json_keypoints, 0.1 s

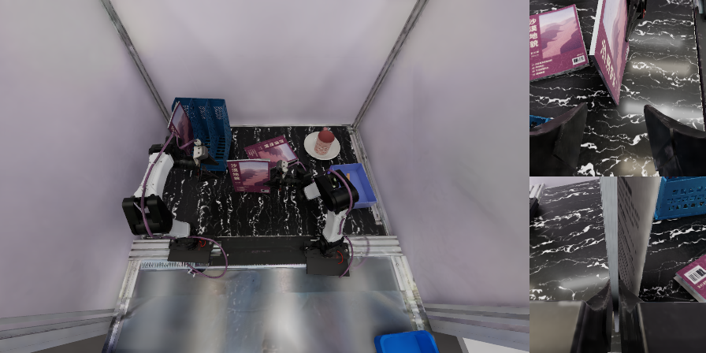R 283 -16 102, 8 99 -8, 99 -8 -10, 4. L 263 198 233, 18 -91 -37, -98 -18 -2, 65. Camera -189 -31 975, 50 2 -86, 5 -100 1
{"right": {"points": [274.0, -135.4, 111.1, 271.1, -15.1, 103.2, 295.3, -17.1, 100.9]}, "left": {"points": [241.3, 307.5, 276.7, 220.6, 190.0, 232.2, 304.4, 205.7, 233.5]}}

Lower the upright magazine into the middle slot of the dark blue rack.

{"right": {"points": [277.2, -128.7, 113.3, 274.9, -8.3, 109.5, 294.8, -9.6, 109.0]}, "left": {"points": [240.7, 307.4, 275.1, 219.9, 190.0, 230.4, 303.5, 206.1, 230.3]}}
